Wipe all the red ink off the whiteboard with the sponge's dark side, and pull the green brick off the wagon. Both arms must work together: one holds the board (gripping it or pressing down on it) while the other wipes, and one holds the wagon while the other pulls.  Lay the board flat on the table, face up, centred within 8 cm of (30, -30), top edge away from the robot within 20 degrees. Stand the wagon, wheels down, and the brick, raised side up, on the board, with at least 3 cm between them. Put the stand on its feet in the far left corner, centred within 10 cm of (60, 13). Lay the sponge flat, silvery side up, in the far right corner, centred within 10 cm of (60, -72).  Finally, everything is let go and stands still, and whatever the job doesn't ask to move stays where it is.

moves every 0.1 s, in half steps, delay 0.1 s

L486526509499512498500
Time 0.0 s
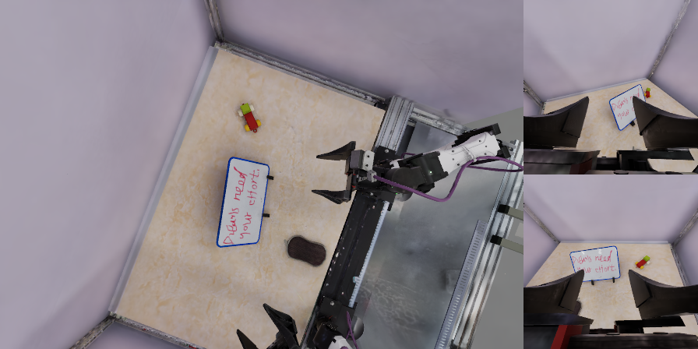C587 R541688260402511519521521596089 L497681170429484568570490571088

L474550521499522496500
L467562525498530494500
L465566539500538494500
L474556544503544497500
L484542542505544502500
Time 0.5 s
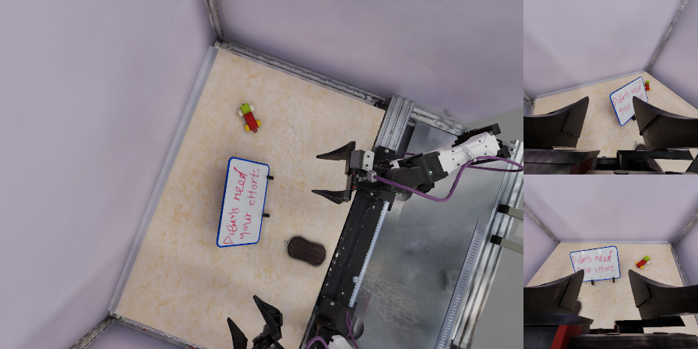C587 R541688260402511519521521596089 L489695172434492575575486565088

L485538540506546504500
L483534540507546506500
L484534536507544506500
L482544537506544504500
L483546534504544505500
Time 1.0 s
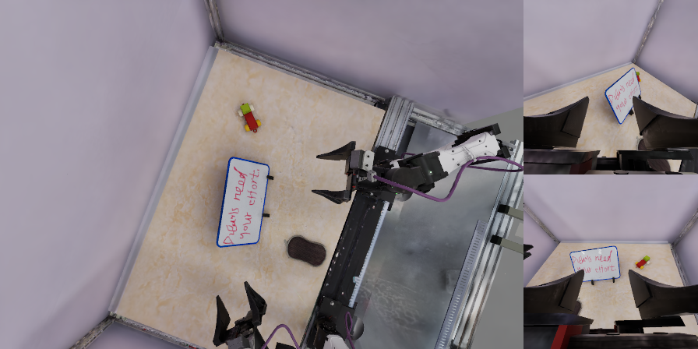C587 R541688260402511519521521596089 L482709179452495588586480546088

L484540532504542505500
L480542531504542505500
L478534532505544507500
L475522531506540511500
L473526529506542511500
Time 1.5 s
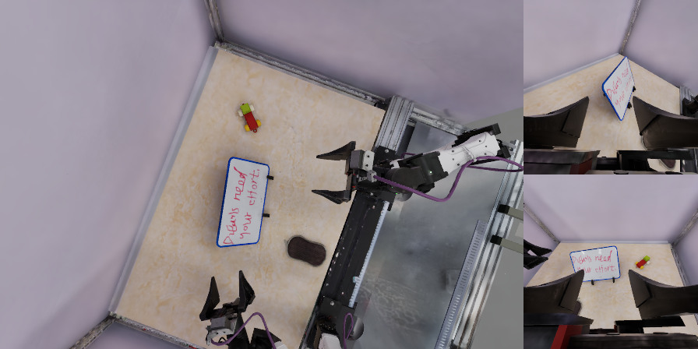C587 R541688260402511519521521596089 L477725185473497596593473526088

L474526529505540509500
L473526525504538509500
L483512517503528507500
L488506513503526507500
L490504512503522507500
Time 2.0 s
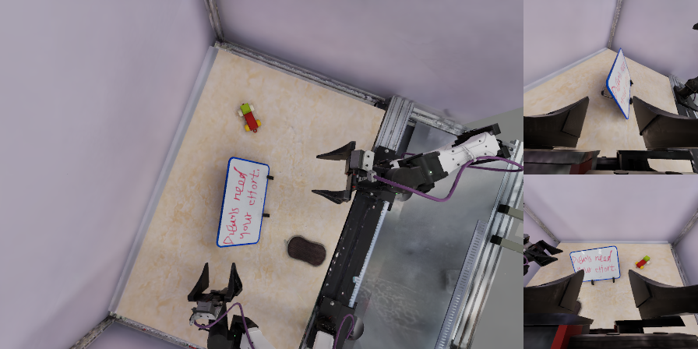C587 R541688260402511519521521596089 L471735190492495600596472506088

L483508513502522506500
L487514511501518502500
L490508508501516502500
L490502508501514502500
L490500508501512504500
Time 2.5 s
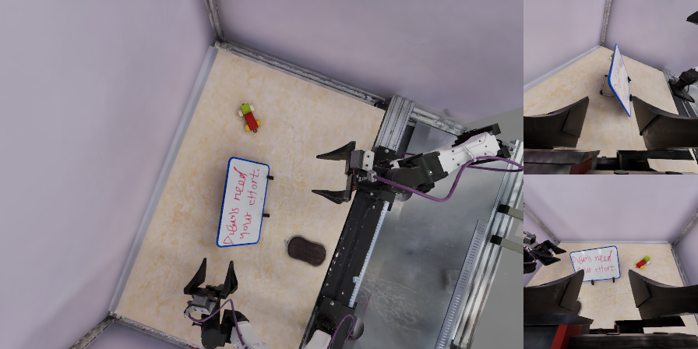C587 R541688260402511519521521596089 L469739192502494600596472496088

L488504509501510502500
L489506506500510500500
L489502504498508501500
L491498504499506503500
L494494502
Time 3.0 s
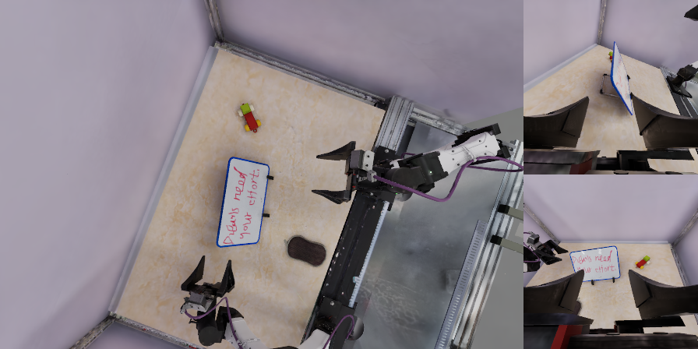C587 R541688260402511519521521596089 L468741193507494600596472491088

L494494502
L493494503
L493494503
L493496503
L496500501
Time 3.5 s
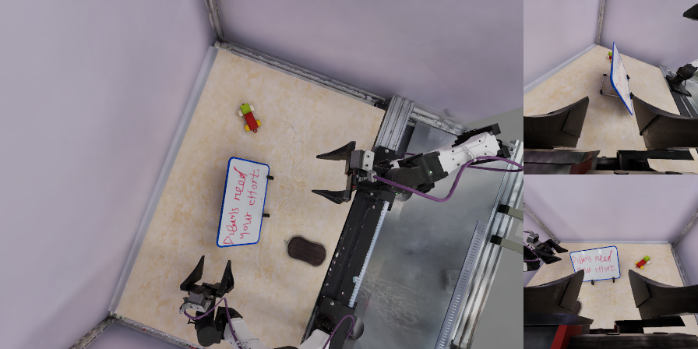C587 R541688260402511519521521596089 L467740193509494599596473490088

L498504501
L500504500
hold
hold
hold
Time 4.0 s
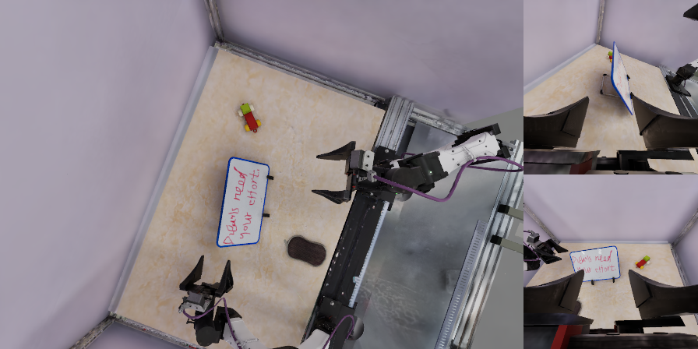C587 R541688260402511519521521596089 L467741193509495599596472490088

hold
L502498506501502485486
L504498511499502468486
L506496517498504456475
L510492520497504448485
L511488524497504446489
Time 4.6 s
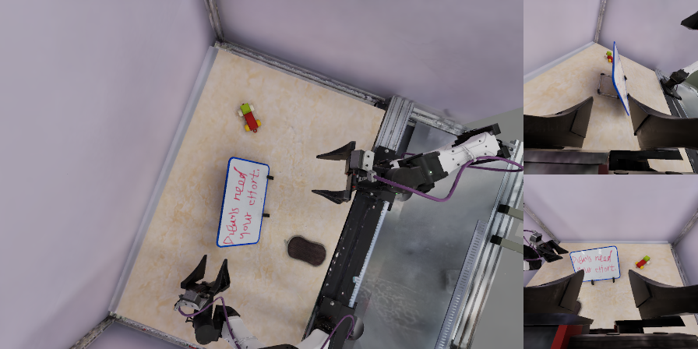C587 R541688260402511519521521596089 L467742194509494599592461489066

L511486524498502443500
L510486543498500454500
L510486562499498464500
L510486584500498477500
L508486595500496483500
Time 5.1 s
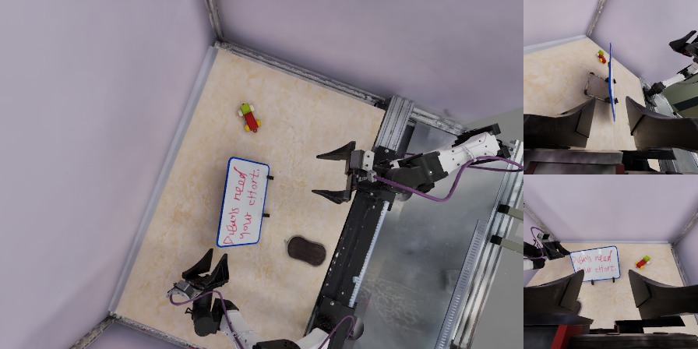C587 R541688260402511519521521596089 L471740200512494599579440487061

L502490585500494489500
L494494570500492494500
R490512508490490497500 L490502542500490496500
R480524514481482494500 L487504522500490496500
R471536519471472492500 L488502509501492497460
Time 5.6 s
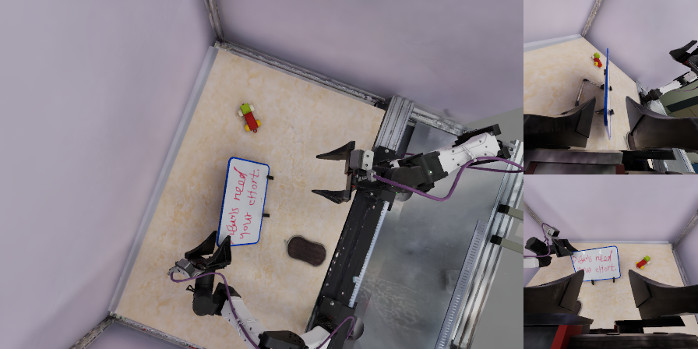C587 R540688261402511518520522595089 L474739213512494599575435487061

R466546506464462490500 L489500506502492499460
R464552490460452489500 L483482506504494500460
R463548482456446491500 L475466507506494500478
R464536479456446495500 L467452508508496499482
R464526479455446500500 L465442504509496496495
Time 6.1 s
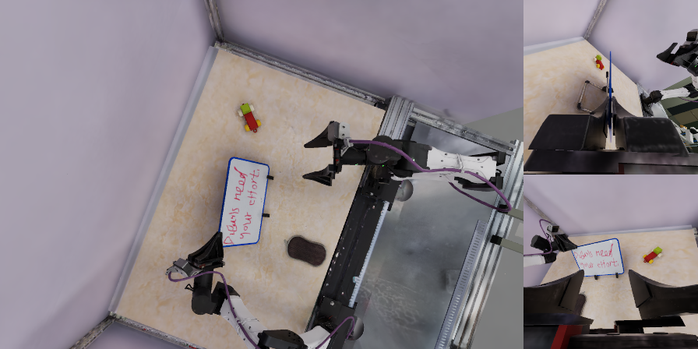C587 R534699270403523504513539591089 L472738215510493599575435488005

R467522480456446502500 L474444503506498487500
R469516486456448503500 L484446502504498477500
R471514492459450505500 L496456501499498464496
R473514495459452505500 L502468499495498453496
R473512497459452505500 L504472500492498445496
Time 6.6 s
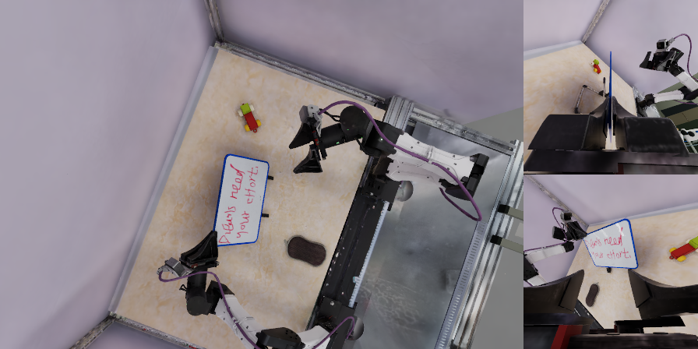C587 R527709272407527474496563578089 L469732216511491599570430486005

R475510501461454504500 L506470500491496441496
R474506503461454504500 L506466500491496441496
R473498508463456505500 L508460499491496441496
R474494510464456507500 L513456500491496441496
R479496512467458508500 L515452501490496446496
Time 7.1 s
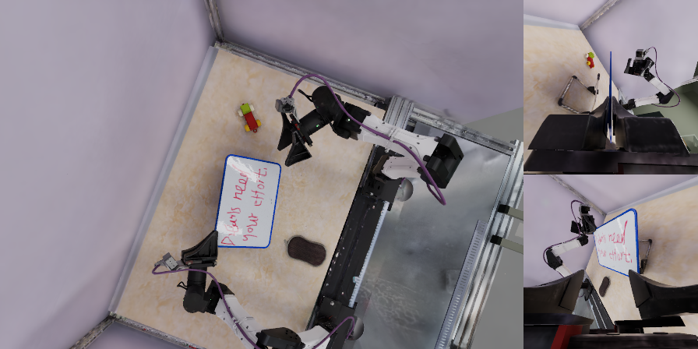C587 R520718275417521448486582556089 L471733216509496600544411492005

R489490506475466507500 L517450500493496458496
R494488507479470508500 L519446499494498462496
R496484506481474507500 L522448500496498465496
R495486508484476508500 L522452500496500467496
R495494510484480504500 L522454500498500471496
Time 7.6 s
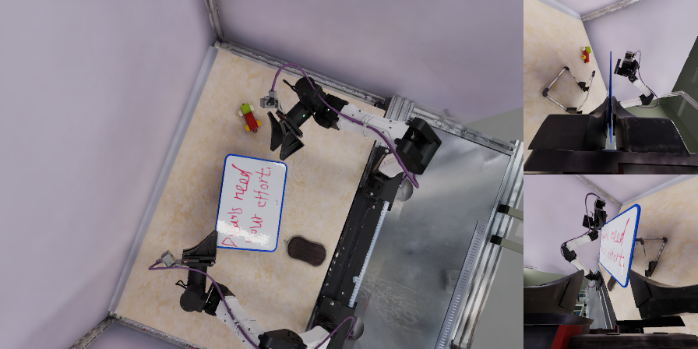C587 R516721277427511433478590538089 L472731216507500600522402498005

R500490506489486504500 L522456500500500478496
R499486509491486505500 L523454500500500478496
R499486509491486505500 L525452499499500475496
R496494512491486504500 L525450499498502473496
R496498512490486502500 L525448499498502473496
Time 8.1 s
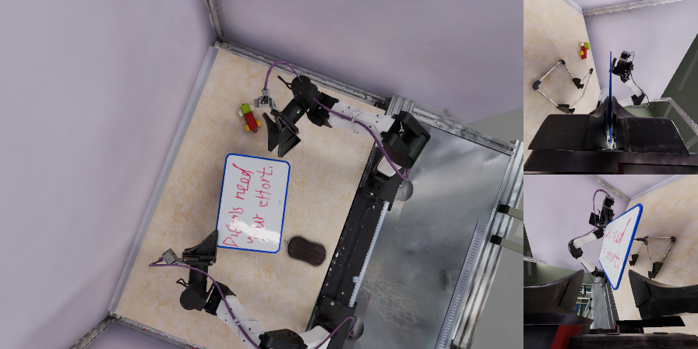C587 R514722278432505427476593529089 L474731216506502600508400501005

R499492509494490502500 L523450498499502481496
R503486507498494505500 L521452499501500487496
R505482507502496506500 L520452497502500493496
R503486507 L520452497
R502492506 L520452497
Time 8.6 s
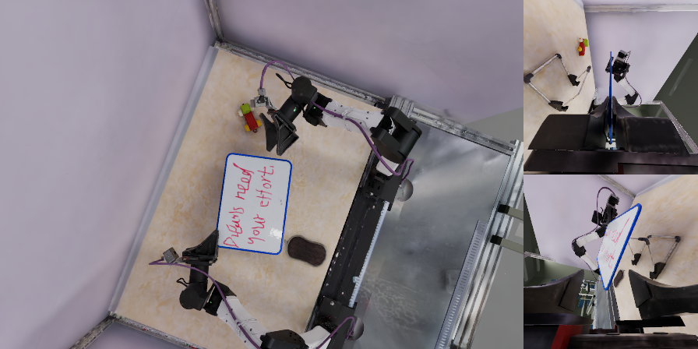C587 R514722278435503424475594524089 L474730216506503600499400503005

R502492506 L520454497
R502496506 L518458497
R501498504 L513468500
L506486500
hold
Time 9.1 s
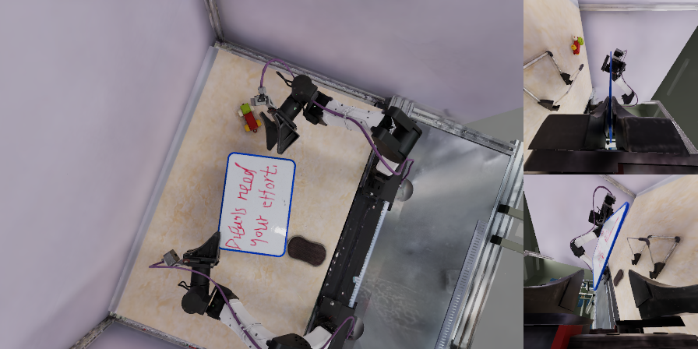C587 R514721279436502423474593525089 L477723216506502600498400502005

L497510499
L497508499
L497508499
L498508501
L497508499
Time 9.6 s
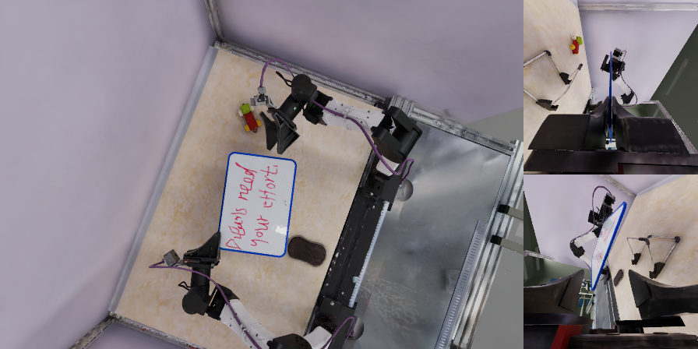C587 R514721279436503423474593525089 L477723216506502600498400502005

L497508499
L498508501
L498508501
L498508501
R499496498489500487486 L498508501
R497494499478502474486 L498508501
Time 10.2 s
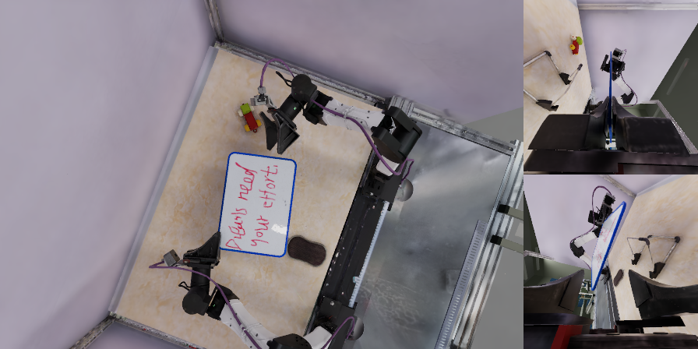C587 R514721279436503423475594524087 L477722216506501600498400502005

R497492497470502464475 L498508501
R495494498465504458484 L498508501
R492500495462504455489 L498508501
R486504490461504453500 L498506501
R476508477470504464500 L499502498
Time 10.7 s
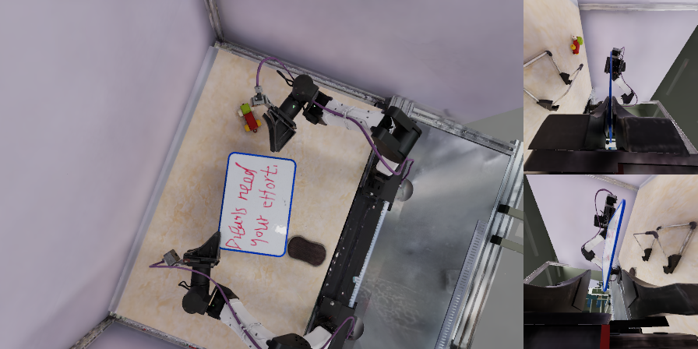C587 R514718279436502423492599510061 L477723216506502600497400502005

R469512469479504474500
R463514458487502483500
R464514460492502490500
R469514473492504490500
R472512483495506491500
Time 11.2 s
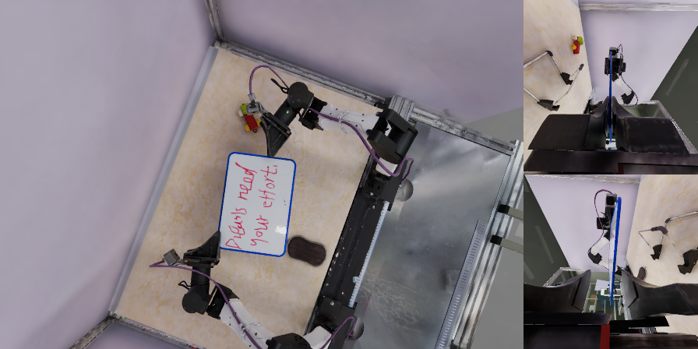C587 R511718274437503422503600501061 L477724216506502600497400502005

R475508484496506495500
R474506482
R475508479
R475508479
R477508483
